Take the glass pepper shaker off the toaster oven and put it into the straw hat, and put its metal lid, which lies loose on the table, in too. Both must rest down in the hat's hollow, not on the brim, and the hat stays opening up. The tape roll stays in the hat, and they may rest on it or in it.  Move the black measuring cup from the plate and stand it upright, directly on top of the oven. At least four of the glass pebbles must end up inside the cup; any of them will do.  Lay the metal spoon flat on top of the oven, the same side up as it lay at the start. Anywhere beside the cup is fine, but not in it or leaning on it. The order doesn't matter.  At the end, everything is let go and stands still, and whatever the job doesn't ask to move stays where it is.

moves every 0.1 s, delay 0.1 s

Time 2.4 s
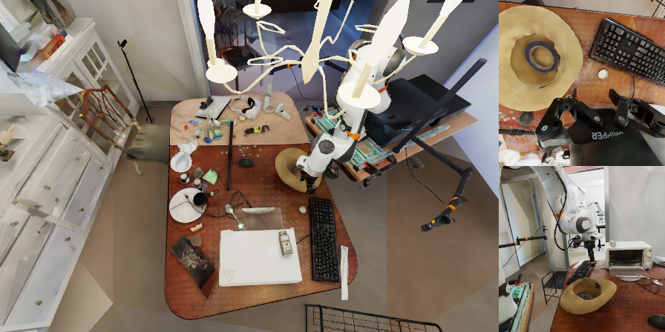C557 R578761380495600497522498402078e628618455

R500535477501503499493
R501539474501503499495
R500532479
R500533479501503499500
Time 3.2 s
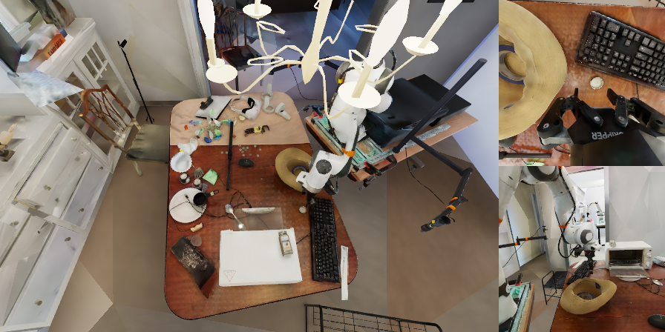C557 R582780369500600499518499402071e619631443

R496515489
R495512491
R495510493501502501500
R496509493
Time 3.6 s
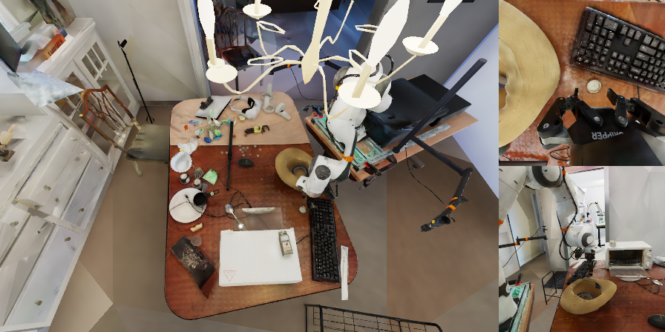C557 R583785366501600500517499402071e617635439

R497510493
R497510494
R497510494
R497508495
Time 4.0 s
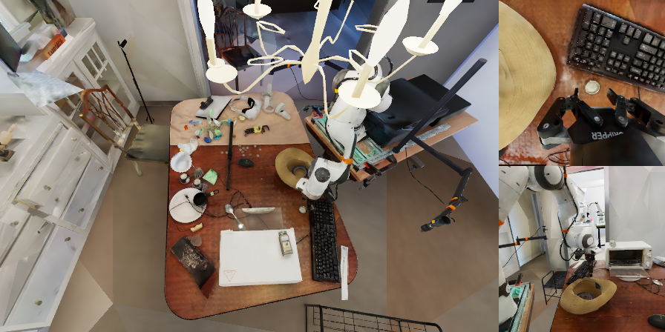C557 R583787365501600500516500401071e617637437

R496506496
R495503497
R495502498
R495501499
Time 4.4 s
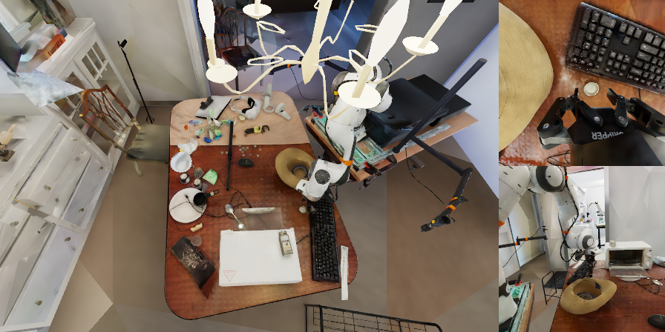C557 R583789364501600500516500401071e616639436

R495501499
R496501499
R498501499
hold
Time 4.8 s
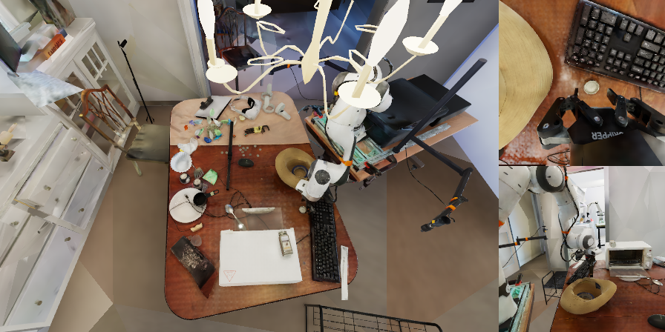C557 R582789364500600500516500401071e617639436

hold
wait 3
R499507499
R499514499
R498518498
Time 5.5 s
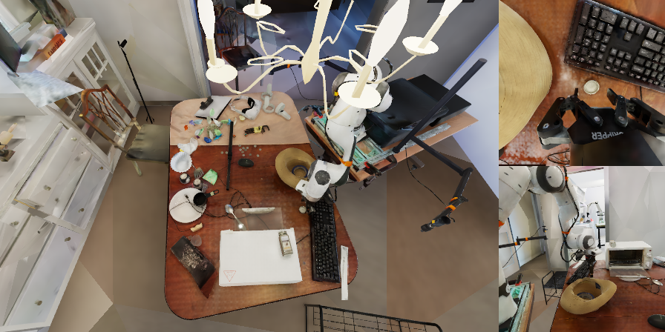C557 R582789364500600501516501401071e616640435

R499517497
R499515497
R499512497
R498511497
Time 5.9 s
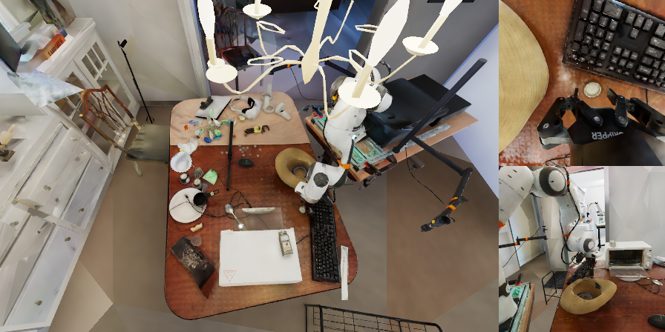C557 R582794363500600501516501401071e615643434

R498510497
R499510498
R499510498
R499507498
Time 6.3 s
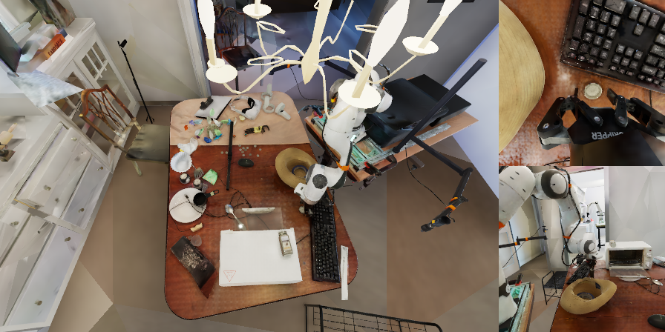C557 R582797363500600501516501401071e615645432

R499504498
R499502498
hold
hold
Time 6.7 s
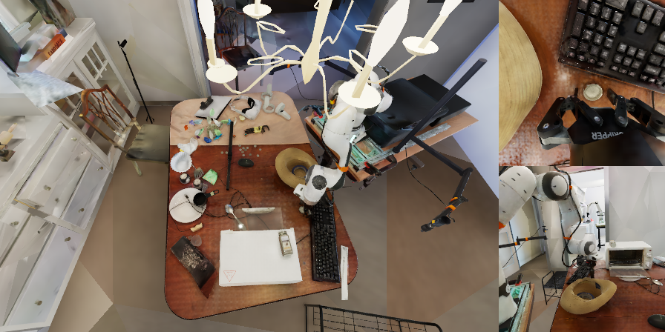C557 R581799363500600501516501401071e614647432

hold
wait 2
R501500500500501499460
R501500501500501499460
R500500500500500499460
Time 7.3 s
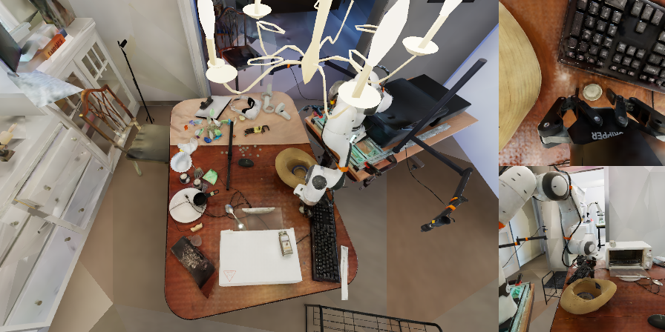C557 R581799363500600500516501401063e614647432

R500500500500500499460
R500500500500500499460
R501500501500500499460
R501500501500500499460
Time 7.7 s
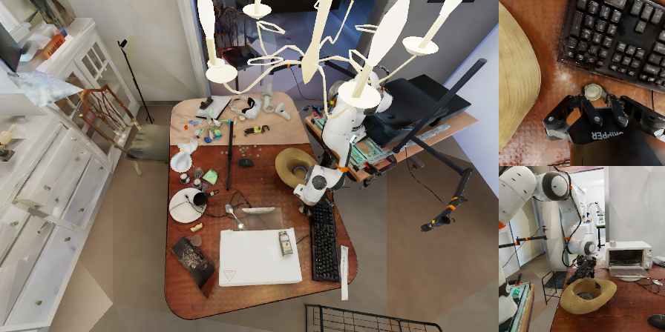C557 R581799362500600500516500401043e614647432

R501500501500500499460
hold
hold
hold
R502500501
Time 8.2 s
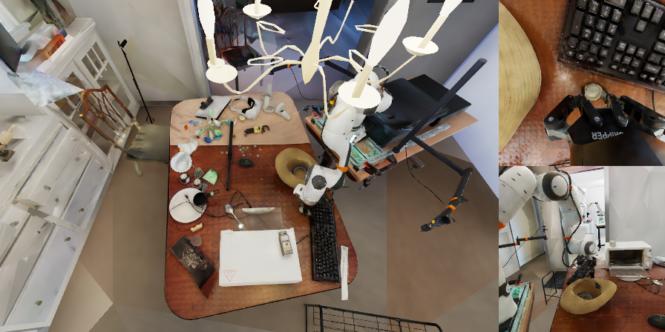C557 R581799363500600500515500401043e614647432

R502489501
R502479501
R502460508500497500490
R501443515501495500490
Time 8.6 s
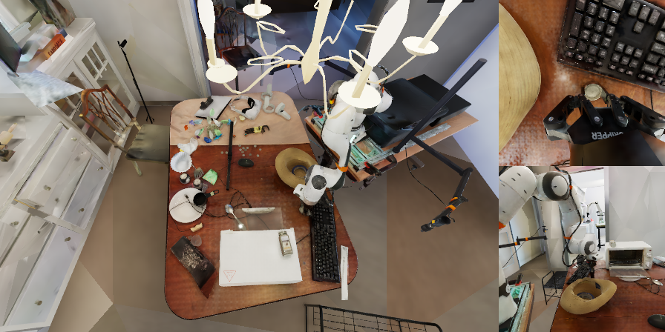C557 R581798362500600500515500401043e614646433

R504434534501488501490
R507431551501482501490
R508449547501485500490
R510452555501483500490
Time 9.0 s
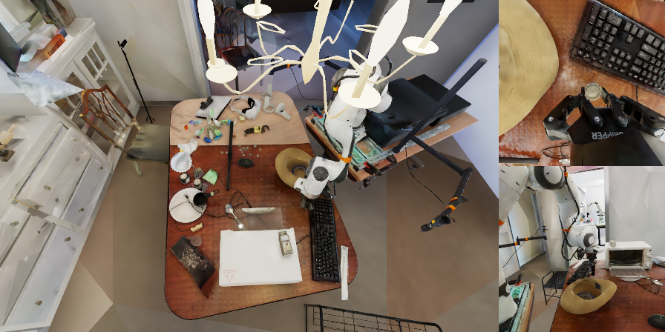C557 R580783367500600499526499404043e616635441

R511453558501481500490
R512457560501480501490
R511460560501481501490
R510463559501482502490
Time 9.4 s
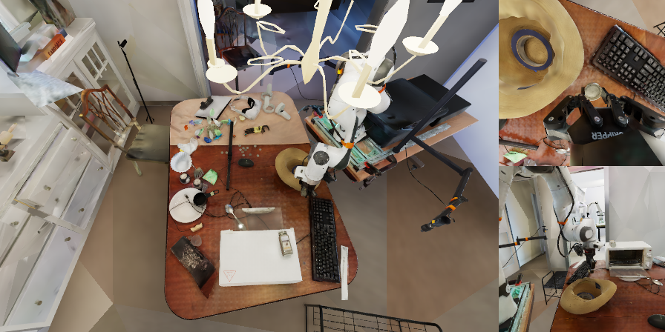C557 R581773380501600499544499410043e620625452

R510471558501482502490
R509478558501482502490
R508483558500482502490
R506490556499483502490
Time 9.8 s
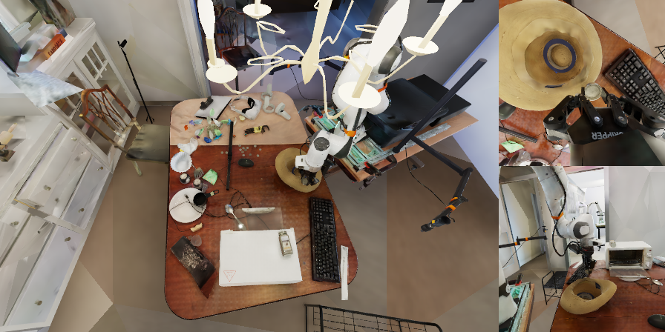C557 R583766395502600501560500420043e626617461

R504495555499483502490
R503498554499483503490
R503502552498483503490
R503505550498483503490
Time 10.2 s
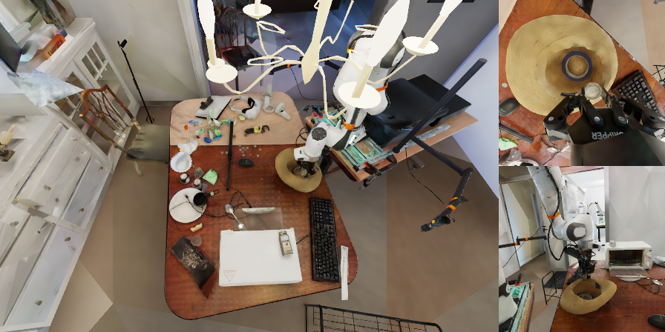C557 R583767411503600502573499432043e629613467

R502504540498486503490
R501514528499491503490
R500523519499495503490
R499523511499497503490
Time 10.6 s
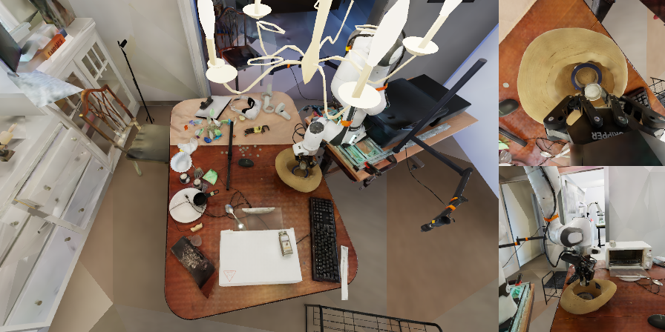C557 R584771423502600501581499441043e629613469

R500528504
R500528499
R499526496
R497518495
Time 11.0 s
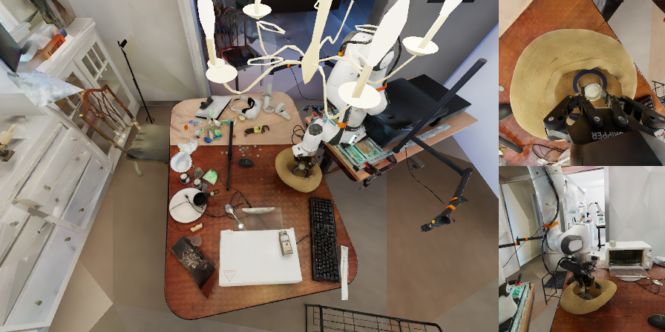C557 R585779426502600501582499443043e622617468

R495515495
R494512495499501503490
R494511496499501503490
R495508496
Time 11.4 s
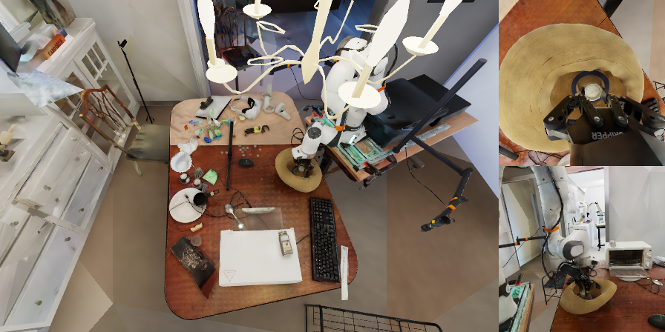C557 R585784426502600501582499443043e618620465

R496507496
R495507496
R495508496
R495509496
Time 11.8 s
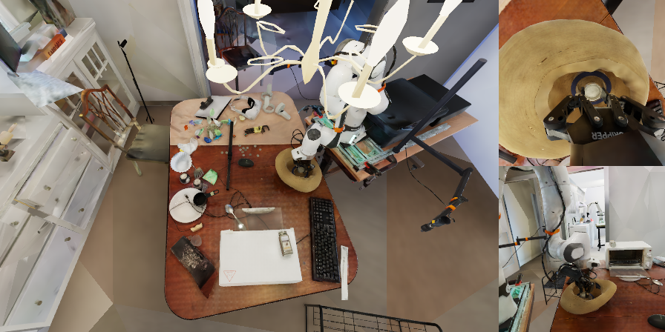C557 R585787426502600501582499443043e616622463

R496506496
R496504497
R496501497
R495499497
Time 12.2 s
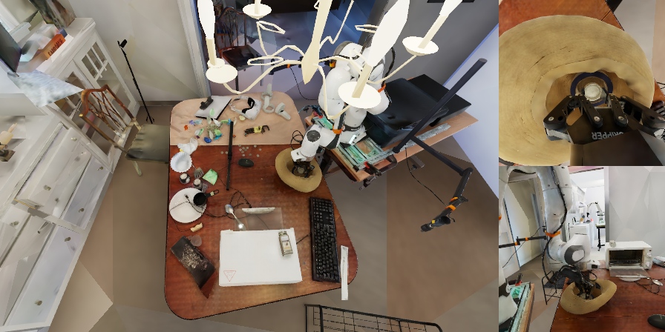C557 R585789425502600501582499443043e615624461

R495498497
R496498497
R497498498
R499499498
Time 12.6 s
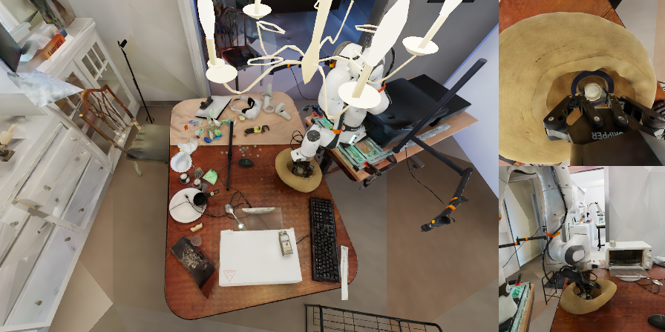C557 R584789425501600500582500443043e615624461

hold
hold
hold
hold
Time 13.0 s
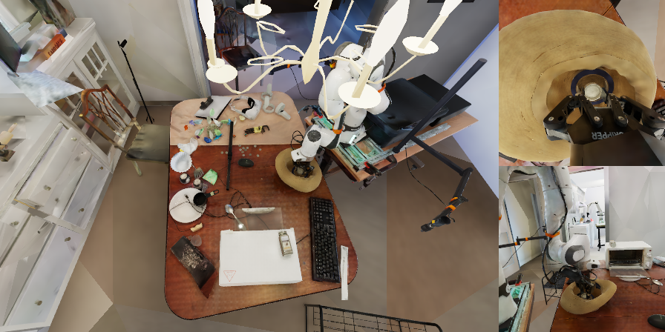C557 R584789424500600500582500443043e615624460

hold
R500499501500500500514
R500499501500500500510
R500499501500500500510
hold
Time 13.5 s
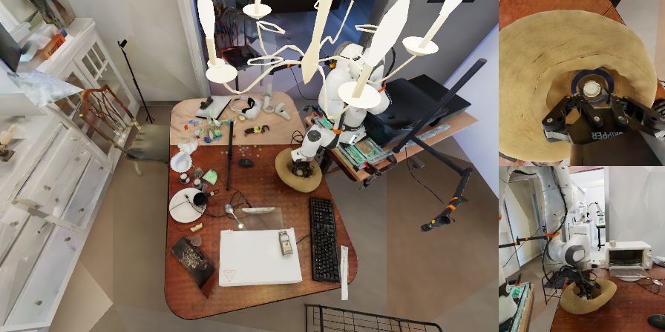C557 R584789424500600500582500443052e615624460

hold
hold
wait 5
R500488501
R500476501
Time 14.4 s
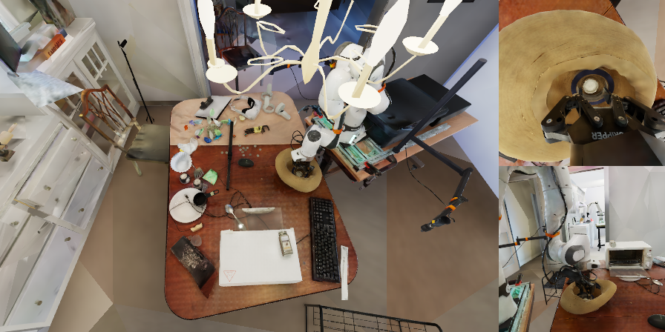C557 R584789424500600500582500443053e616623461

R501455501499497500500
R502437502499494501500
R500433496498492501500
R498435491499491502500
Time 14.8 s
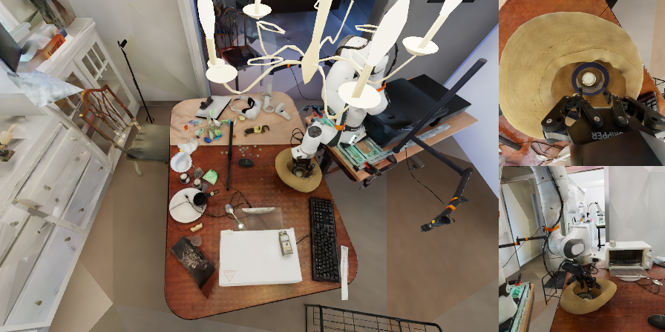C557 R582779422500600497583498444053e621618467

R497451480499491502500
R496466470499491502500
R494478463498491501500
R495488469498494499500
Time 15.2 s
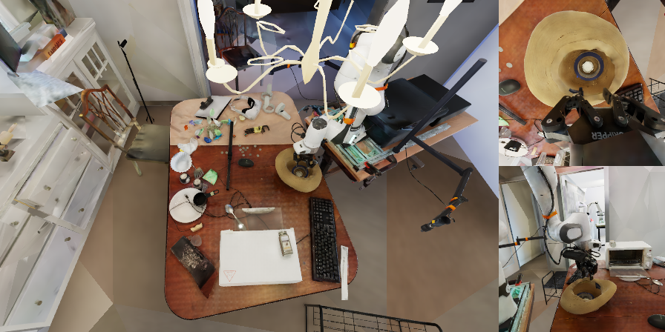C557 R579764416495600494587501451053e633611471

R492491465498494498505
R490491460498493498505
R489490451497492498500
R492493457497493497500
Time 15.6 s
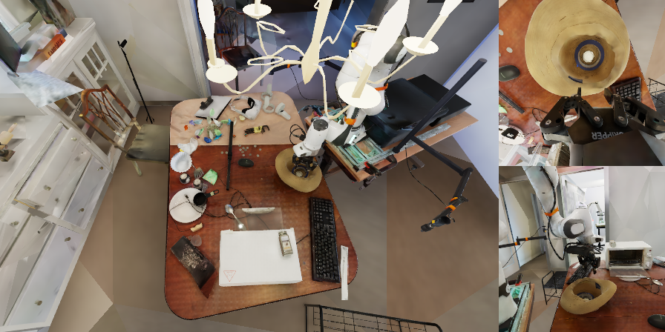C557 R576759408493599492590503456059e634611470

R492494456497493497500
R491494455497493497500
R489493450497492498500
R492495457498493498500
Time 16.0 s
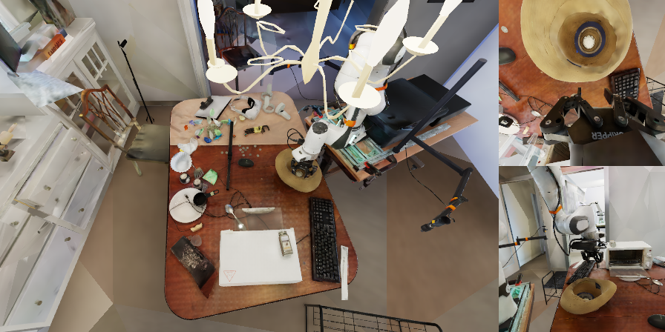C557 R572756397493599489592502461059e631612468

R491495456498493498500
R490495454498492498500
R488493450497492498500
R491495458498493498500
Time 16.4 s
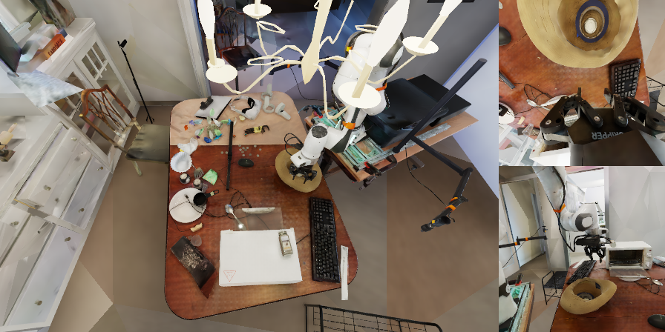C557 R569752386492599486594502466059e628614466

R490495456498493498507
R490495454498492498507
R488493449497491499505
R491496457498492498500
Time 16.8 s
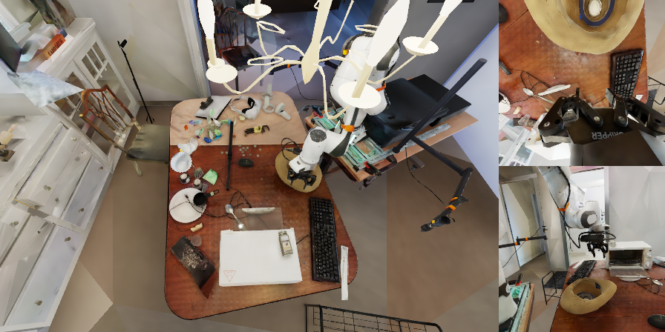C557 R565748375492598483596503471066e624617464

R491497456498492498500
R490496454498492498500
R488494449497491499500
R491497457498493498500
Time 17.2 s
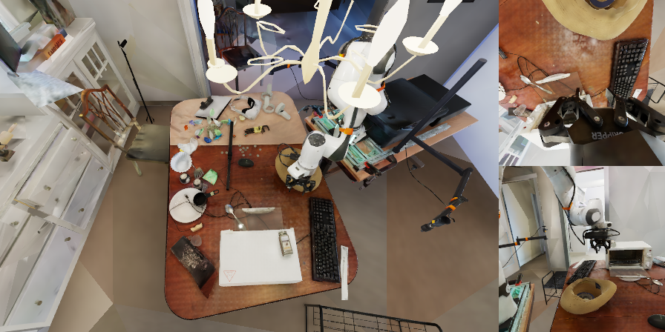C557 R561745364492598480597503477066e620620461

R491497456498493498500
R490496454498492498500
R488494449497491499500
R491497457498492499500
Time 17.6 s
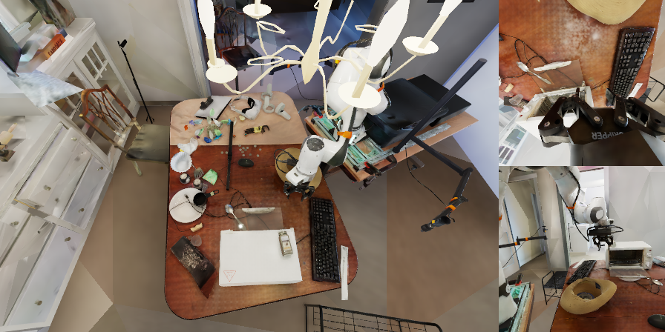C557 R556741352492597477598504483066e616625457

R491497456498492498506
R490497454498492498506
R488495449497491499500
R491498456498493499500
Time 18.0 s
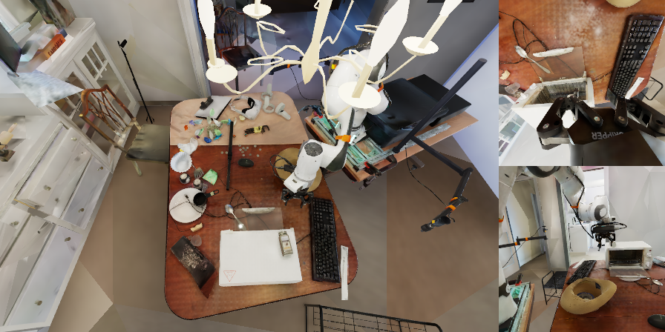C557 R553737341492596474599505489072e613629453

R491499455498493498500
R490498453498492498500
R487496449497491499500
R490499457498493499500
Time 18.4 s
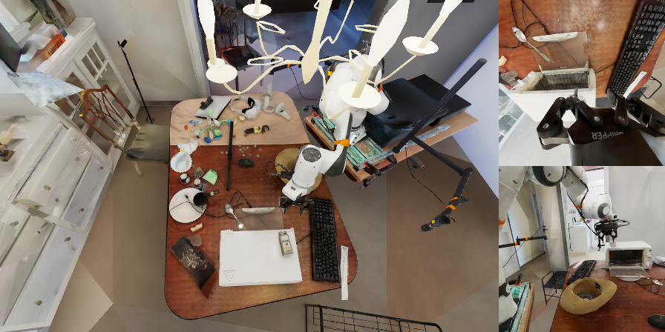C557 R550734332492595471600506493072e610635449

R490500457498493499500
R491501459498493498500
R491501460498493498500
R492502463498494498500
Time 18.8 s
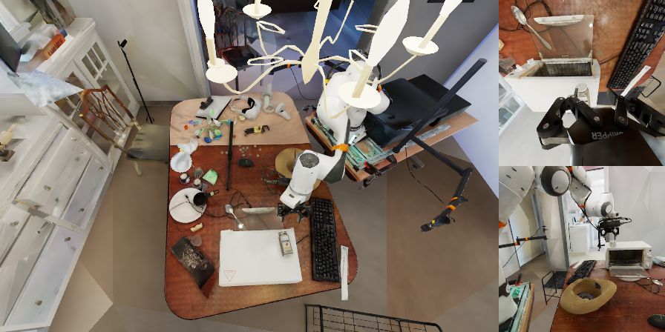C557 R546731322493595468600507498072e608641443

R494504468499494499500
R497506476499495498500
R498507479500496498505
R499507482500496498505
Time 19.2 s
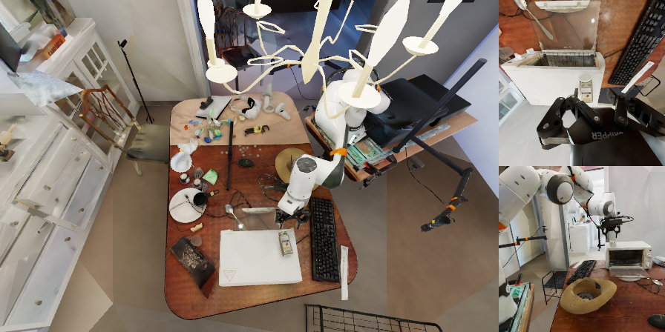C557 R544730315493594467600508502072e607648439

R500506482500496499500
R500506483500496499500
R501507483500496499500
R501507484500496498500
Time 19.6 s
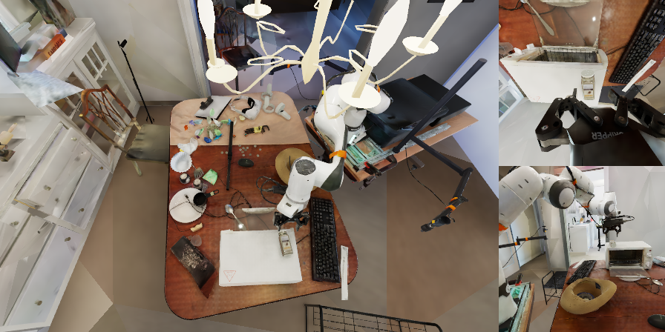C557 R542728311494594466600508504077e606652436

R501508485500497498500
R502509488500497498500
R503509491
R504510493
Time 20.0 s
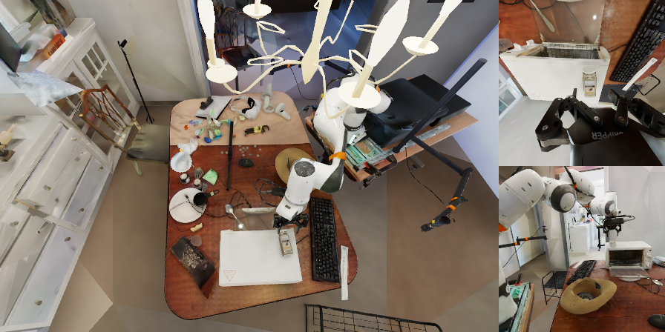C557 R541728309494594465600508504077e606654434

R505509494
R505509495
R506509495
R505508495
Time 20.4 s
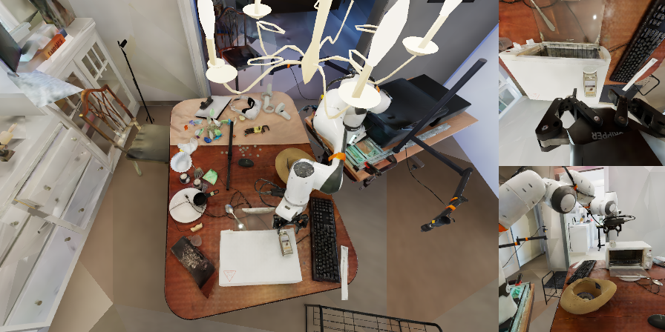C557 R541729309494594465600508505077e606655434

R504506496
R502503497
hold
hold
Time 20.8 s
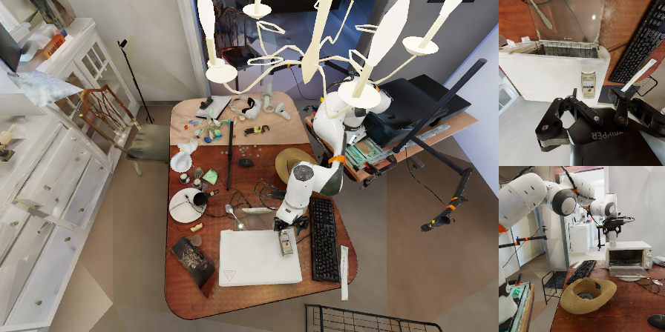C557 R542731307496594466600507507077e606657432

R500498501
R501498501
hold
hold
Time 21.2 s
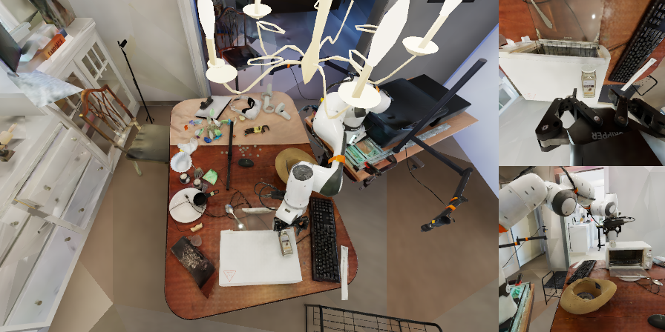C557 R542730307496594465600506507077e606658432

R501500502
R500500502
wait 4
R500508498
R499517495
R498526491
R497530488
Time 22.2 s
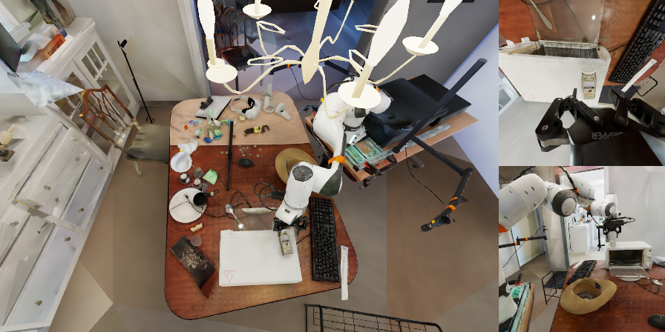C557 R542732308496594466600506507077e607659432

R495529486
R493525485
R492520486
R492516487498502501500
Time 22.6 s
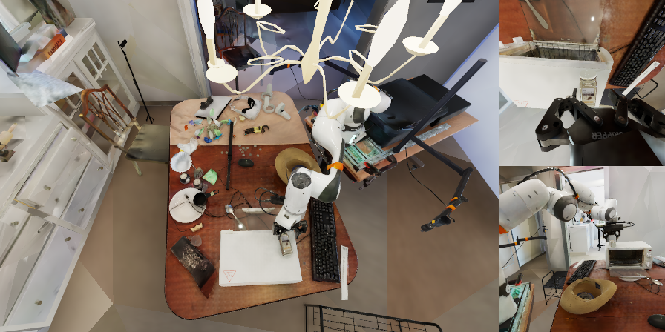C557 R543740306497595468600506507077e607664429

R492513489
R493512490
R493512491
R493512491
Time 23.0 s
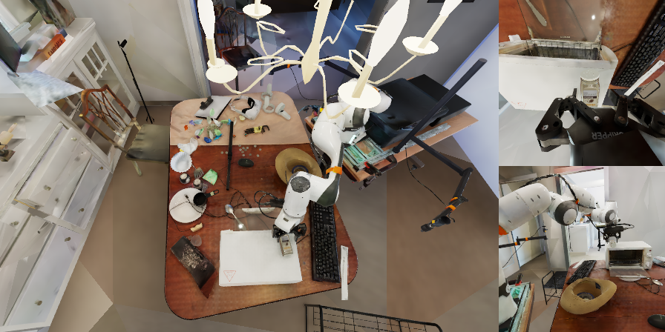C557 R542743304496594467600506507077e607668427

R493512492
R494510494
R494507496
R494505497
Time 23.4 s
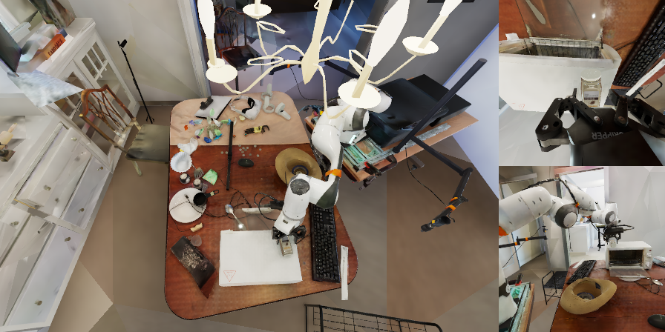C557 R542745303496594467600506506077e608671426

R494504498
R495504498
R496504498
R498504498
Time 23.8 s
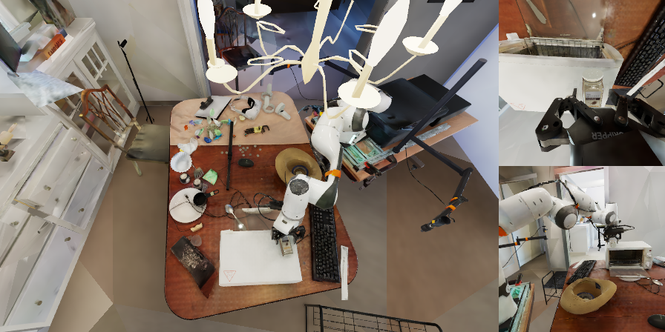C557 R541746302496594466600506506077e608672425

R499502499
hold
hold
hold
